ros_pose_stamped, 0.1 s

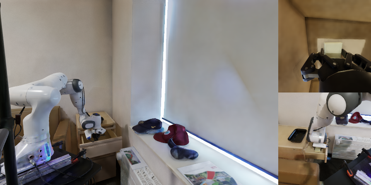R 567 138 -182, 6 9 -99, 58 81 11, 75. Camera -380 -806 543, 88 45 -13, 45 -89 2
pose: {position: {x: 0.5675, y: 0.1375, z: -0.1819}, orientation: {x: 0.305, y: 0.951, z: 0.052, w: 0.016}}
gripper: {position: 0.0753}

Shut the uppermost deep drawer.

pose: {position: {x: 0.5680, y: 0.1370, z: -0.1801}, orientation: {x: 0.307, y: 0.950, z: 0.052, w: 0.014}}
